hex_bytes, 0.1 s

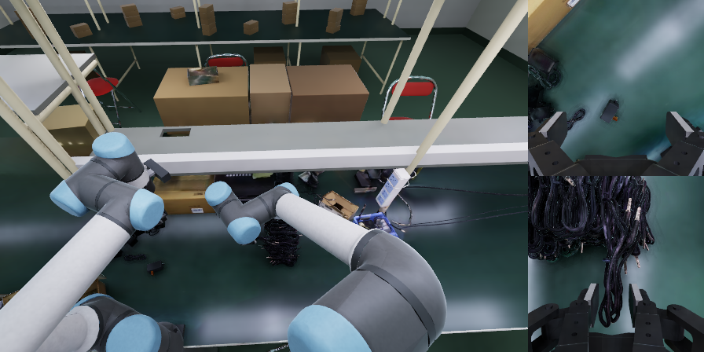R -47 815 414, 31 95 1, 1 0 -100, 27. L -355 650 418, 0 100 1, 78 1 -63, 85. Camera 967, 0 75 66, 100 0 0

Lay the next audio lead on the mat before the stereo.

7B97EE80B800800800FFC800800800800800800004
